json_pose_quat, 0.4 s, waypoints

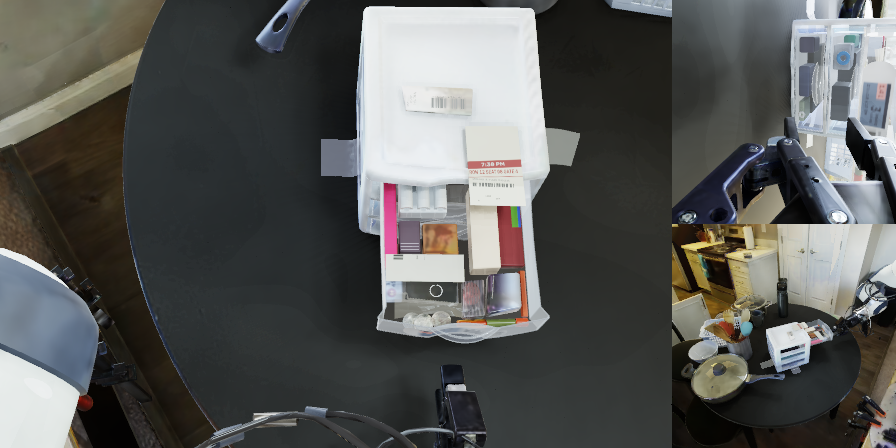R 503 -220 94, 42 82 -39, 22 33 92, 40. Camera 344 -279 916, 16 30 -94, 88 -48 0
{"arm": {"position": [0.503, -0.220, 0.094], "rotation": [0.120, 0.214, 0.807, 0.538], "gripper": 0.040}}

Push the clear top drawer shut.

{"arm": {"position": [0.513, -0.223, 0.097], "rotation": [0.140, 0.206, 0.793, 0.556]}}
